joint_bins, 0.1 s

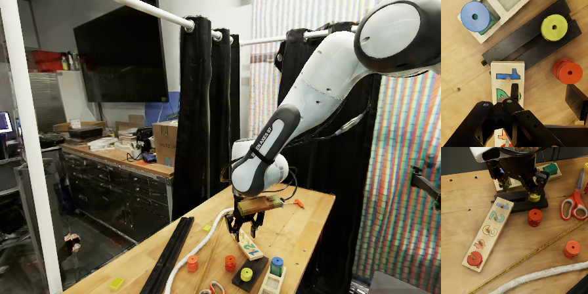R joints -8 24 6 -126 -3 150 23, 550 -20 112, -2 1 -100, 41 91 0, 52. Camera 138 476 597, 70 -67 -24, -69 -72 -3

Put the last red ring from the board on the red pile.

125 133 128 137 129 123 124 167
